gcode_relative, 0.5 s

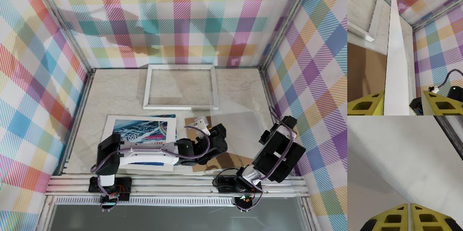R 198 -480 24, 18 -16 -97, -63 -78 1, 0. L 188 -180 240, 81 -45 -37, -1 -65 76, 34. Camera -167 -23 960, 50 3 -86, 0 -100 -3

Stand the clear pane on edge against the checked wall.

T1 G91 G1 X1.3 Y-3.4 Z0.7 A-0.4 B-0.4 C-0.3 S0.0
T2 G91 G1 X1.0 Y-3.2 Z-2.9 A0.0 B0.2 C0.0 S17.8
